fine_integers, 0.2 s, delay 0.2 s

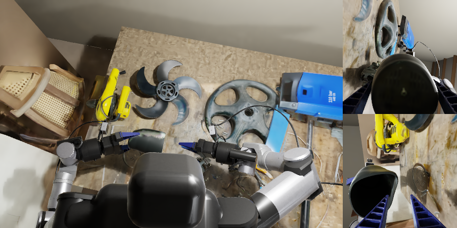R 306 -81 163, 30 90 -33, -7 -32 -94, 36. L 314 111 202, 37 -92 -17, 20 -10 98, 95. Camera 25 -28 1323, 34 0 -94, 4 -100 1
30584,-8052,16314,-18903,2691,-2440,3638,31445,11122,20180,16797,4535,1712,9455

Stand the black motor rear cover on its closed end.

30386,-6178,16181,-17623,3069,-458,3626,31250,9230,20145,15235,6846,1053,5430
